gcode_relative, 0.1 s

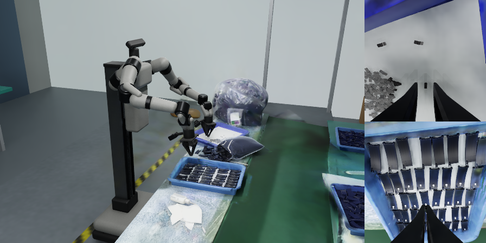R 453 -326 129, 12 -2 -99, 6 100 -1, 2. L 404 173 32, -2 0 -100, -71 70 1, 18. Camera 906 -1720 836, -32 88 -34, 94 34 0

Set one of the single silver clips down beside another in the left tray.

T1 G91 G1 X0.4 Y-0.6 Z0.4 A0.0 B0.0 C0.0 S0.6
T2 G91 G1 X0.0 Y-0.3 Z-0.1 A0.0 B0.0 C0.0 S18.6
